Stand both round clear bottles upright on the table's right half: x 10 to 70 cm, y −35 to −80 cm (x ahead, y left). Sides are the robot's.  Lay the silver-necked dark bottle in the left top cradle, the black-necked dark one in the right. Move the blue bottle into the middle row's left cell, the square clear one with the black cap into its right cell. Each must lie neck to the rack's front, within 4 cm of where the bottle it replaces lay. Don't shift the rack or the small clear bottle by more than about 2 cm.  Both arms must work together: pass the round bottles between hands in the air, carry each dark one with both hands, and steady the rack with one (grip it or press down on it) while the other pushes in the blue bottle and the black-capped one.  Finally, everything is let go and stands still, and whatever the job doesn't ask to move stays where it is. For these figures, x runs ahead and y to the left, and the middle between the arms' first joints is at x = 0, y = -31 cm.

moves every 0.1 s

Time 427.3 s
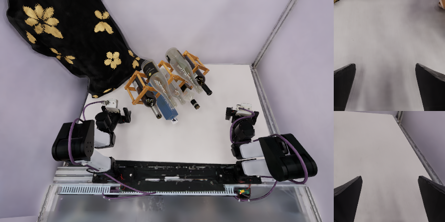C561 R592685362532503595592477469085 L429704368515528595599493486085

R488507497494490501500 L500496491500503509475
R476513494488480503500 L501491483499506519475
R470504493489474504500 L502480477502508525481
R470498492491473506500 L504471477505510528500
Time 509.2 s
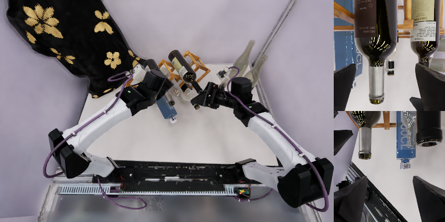C561 R530658357426540554562572532070 L491650364508555583570437534085

R560524513507498501500 L485522459500492504500
R554522528509500501500 L485524461501492503500
R548524541509501501500 L486524463502492503500
R531528556507502501500 L487526466504492501500
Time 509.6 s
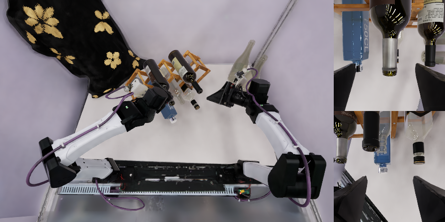C561 R549665366429536560562572530070 L491653351509553584568435534085

R520530565506503501500 L490528469505492500500
R507523571507503501500 L494535479505493500500
R502513577509503501500 L499539490507493498500
R499508580509504502500 L501541505507494498500
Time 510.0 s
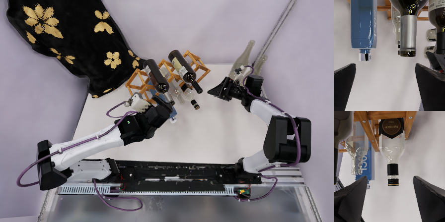C561 R553676385430535562561574528070 L491663342509550586566432533085

R496510579507504501500 L502541513507495498500
R491514572505504501500 L503538520508495498500
R488516566503504501500 L503539525507495498500
R484514551502504500500 L501542528506495501500
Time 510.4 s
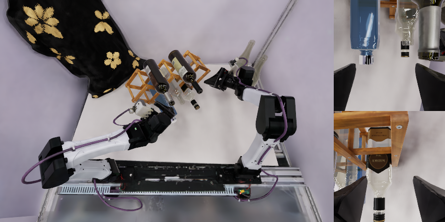C561 R551681405430531565561574530070 L493674345510546588561427531085

R482512539502503500500 L498542531506496503500
R480510529501503500500 L497539530504497504500
R479508527 L496537528503498505500
R479509527 L493533524501499506500
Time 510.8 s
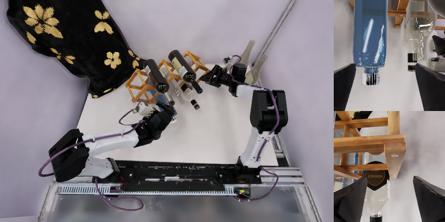C561 R547684411431531565561574530070 L494683353506544590560426532085

R479511526501501499500 L491531520499499507500
R484509520 L490525512498500507500
R490507514 L491520506498500507500
R495505509 L492517501498501506500
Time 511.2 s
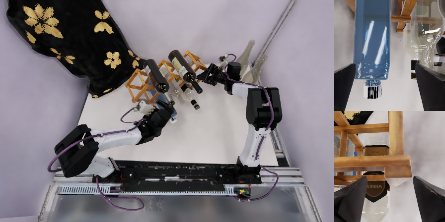C561 R542685416430531564560573531070 L493687358505543590560426532085

R497504508 L492516500498500506500
R497504508 L491517500498500507500
R497503508 L491518499498500507500
R497503507 L491517499498500507500
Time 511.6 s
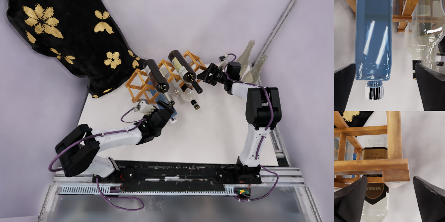C561 R542686417431531565561573530070 L493687358505543590561427532085

R497503504 L493513499498500505500
R498502502 L496505500
hold
hold
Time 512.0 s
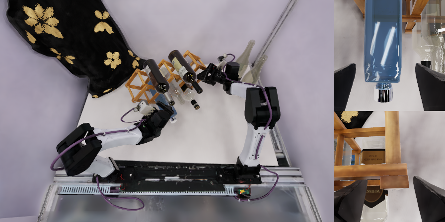C561 R541687418431531566562573530070 L491691357503545589564431533085

hold
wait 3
R501502501 L503502509501501499500
R502503503 L507504518502502498500
R502503503 L508510526502502498500
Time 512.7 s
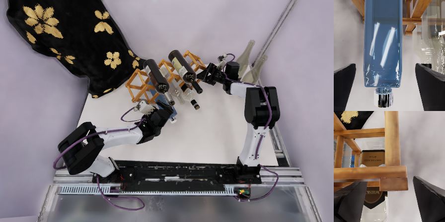C561 R541687418432531566562573530070 L491692360502545589564431533085

R502503502 L509513530502502498500
R502501500 L510510531502502497500
R502500500 L511505533503501497500
R502500500500499500460 L511500530503501497500
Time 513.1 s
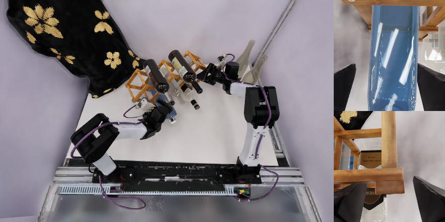C561 R541687419432531566562573530065 L490700368501546589565432535085

R502500500500499500460 L510499526502501497500
R502500500500499500460 L508497519502501497500
R502501498499499500468 L507496515
R502501498499499500472 L507495511
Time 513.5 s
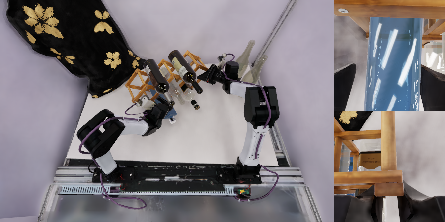C561 R541687419432531566562572530019 L490702372501546589564432535085

R500500497499499501482 L507494509
R499500497499499501482 L507493508502500499460
R499500497499498501482 L507493507501500499460
R499500497 L504495506501500500460
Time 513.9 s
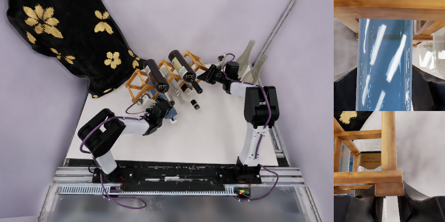C561 R541687419432531566562572530019 L492700373504544589563429532060

R499500497 L498501502499499502460
R498500497 L498501502500499502460
R498500497 L498501502500499501460
R498500497 L498501502
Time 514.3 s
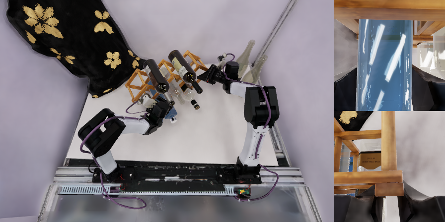C561 R541687419432531566562572530019 L492700374503545589563430533060

R498500497 L498501501
R498500497 L499500494500497500490
R498500497 L501500486500495501490
R498500497 L505499476500495500490
R498500498 L508498467501495501490
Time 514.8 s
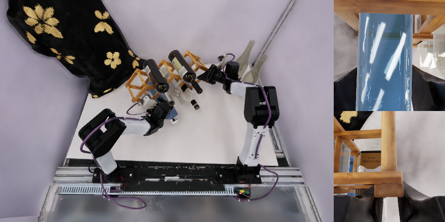C561 R541687419431531565561573530019 L493700372501544590563430534060

R498500498 L510497458501498501490
L511496451501500500490
L510496445502503499490
L508496444502503499490
